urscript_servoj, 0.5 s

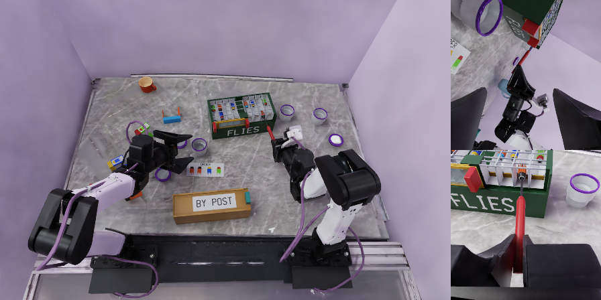R joints 15 103 19 77 -2 0, 388 -196 88, 95 29 -13, 29 -96 0, 12. L joints -17 77 28 21 19 -99, 326 116 146, 71 -55 -44, 52 -1 85, 82. Camera -164 16 965, 51 -3 -86, -1 -100 2
servoj([0.2536, 1.8039, 0.3351, 1.3368, -0.0301, -0.0035]) # right
rq_move(221) # right
servoj([-0.2888, 1.3443, 0.4838, 0.3718, 0.3242, -1.7197]) # left
rq_move(16) # left

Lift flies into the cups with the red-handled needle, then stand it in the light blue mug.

servoj([0.2535, 1.7928, 0.3284, 1.3413, -0.0261, -0.0016]) # right
rq_move(255) # right
